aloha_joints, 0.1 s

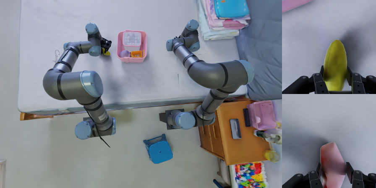R joints -86 -121 -100 -50 90 -129, 623 -430 18, 0 0 -100, 73 68 0, 54. L joints -88 -121 -97 -52 90 118, 631 226 23, 0 0 -100, -89 45 0, 46. Camera 90 -6 1091, 13 -5 -99, -9 -100 4
[-1.542, -2.114, -1.695, -0.901, 1.569, 2.062, 0.53, -1.503, -2.106, -1.739, -0.866, 1.568, -2.256, 0.61]

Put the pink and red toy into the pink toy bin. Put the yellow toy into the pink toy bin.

[-1.542, -2.106, -1.691, -0.914, 1.569, 2.062, 0.07, -1.505, -2.098, -1.734, -0.883, 1.573, -2.259, 0.16]
